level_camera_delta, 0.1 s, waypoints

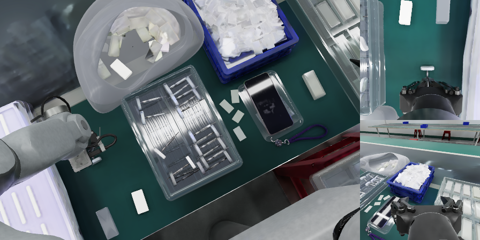R 428 928 371, -64 57 51, 62 0 78, 89. L -244 1127 150, 0 100 0, -88 0 -47, 5. Camera 1144, 0 98 20, 100 0 0

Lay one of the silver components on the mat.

L500501501500499500513
